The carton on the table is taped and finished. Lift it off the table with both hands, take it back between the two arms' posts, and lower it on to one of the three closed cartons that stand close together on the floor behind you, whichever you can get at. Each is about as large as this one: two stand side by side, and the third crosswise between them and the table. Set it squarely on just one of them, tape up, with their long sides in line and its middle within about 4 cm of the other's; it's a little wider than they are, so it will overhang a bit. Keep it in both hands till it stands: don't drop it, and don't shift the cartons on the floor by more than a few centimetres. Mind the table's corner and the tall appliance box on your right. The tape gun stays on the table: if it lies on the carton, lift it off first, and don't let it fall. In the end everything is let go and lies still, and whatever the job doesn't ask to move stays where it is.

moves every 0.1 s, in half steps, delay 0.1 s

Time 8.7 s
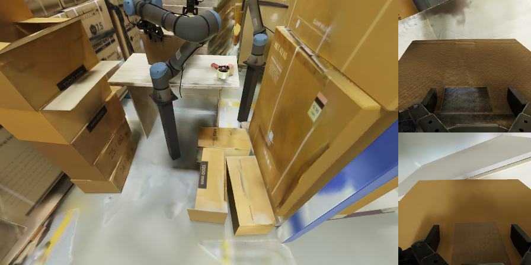C546 R484612725488595472591499458088 L427611599513595528409500541088

R619472491 L642476489500496500500
R614476487498494501500 L637478485502496499500
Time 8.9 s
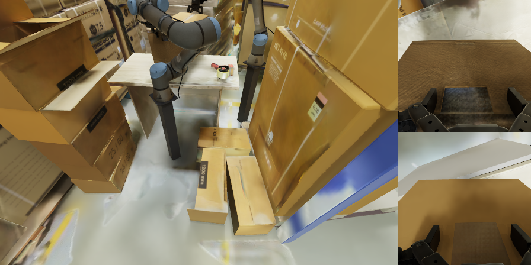C546 R495610724488595472591500460088 L440609598512595528409500541088

R604478480 L629478477502494499500
R599480476498494501500 L623480473
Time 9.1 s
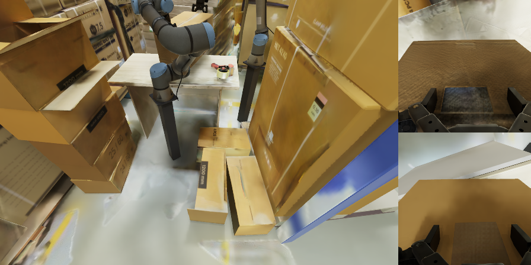C546 R505608723489595472592500461088 L452608596512595528408500539088

R592482466498494501500 L615482465500494500500
R589484463498494501500 L612484461500494500500
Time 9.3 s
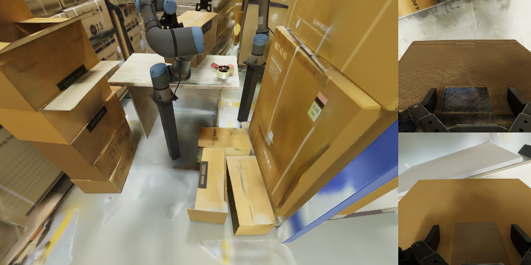C546 R514606721489595472593500463088 L463607593512595528407500538088

R582486453498494501500 L609486454502494499500
R580488450500494500500 L608486448503494500500
